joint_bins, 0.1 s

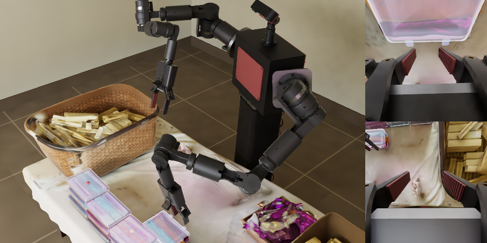R joints -4 57 38 -104 76 98 70, 417 -74 277, 29 19 -94, 36 -93 -8, 74. L joints 38 69 -71 -66 -58 111 -61, 470 368 50, -24 -9 -97, 36 -93 0, 54. Camera 865 1472 1313, -28 -78 -56, -94 34 0

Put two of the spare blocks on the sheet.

129 126 129 128 130 129 128 228 128 127 127 124 127 131 125 168
